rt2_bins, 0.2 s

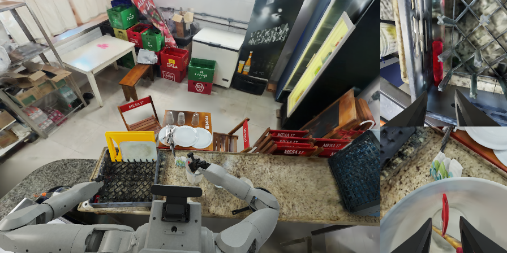R 576 -54 212, 46 38 -80, 63 -78 0, 34. L 341 626 134, 5 32 -95, 7 -95 -32, 34. Camera -52 -39 1439, 64 1 -77, 5 -100 3

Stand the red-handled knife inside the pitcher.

0 128 128 130 128 128 128 157 128 128 128 128 128 128 157
